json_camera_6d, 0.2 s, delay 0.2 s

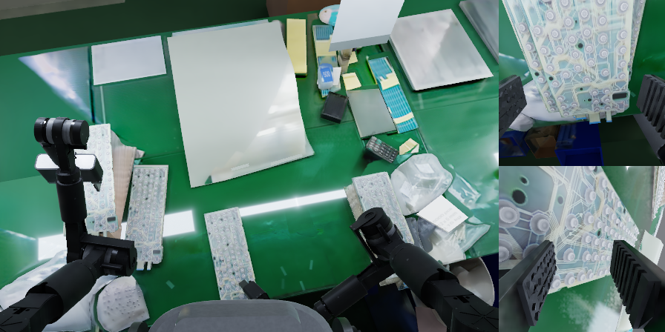R -10 385 1394, -47 -27 84, -38 -80 -47, 38. L -461 55 1229, -3 48 88, 100 1 3, 80. Camera 1454, 1 -44 -90
{"right": {"position": [-0.010, 0.385, 1.394], "rotation": [-0.798, 0.536, -0.275, -0.375, -0.799, -0.470], "gripper": 0.038}, "left": {"position": [-0.461, 0.055, 1.229], "rotation": [-0.007, -0.880, 0.475, 1.000, 0.008, 0.029], "gripper": 0.080}}

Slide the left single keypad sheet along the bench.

{"right": {"position": [-0.004, 0.395, 1.391], "rotation": [-0.799, 0.535, -0.275, -0.381, -0.804, -0.458], "gripper": 0.040}, "left": {"position": [-0.460, 0.055, 1.229], "rotation": [-0.006, -0.880, 0.475, 1.000, 0.009, 0.029], "gripper": 0.080}}
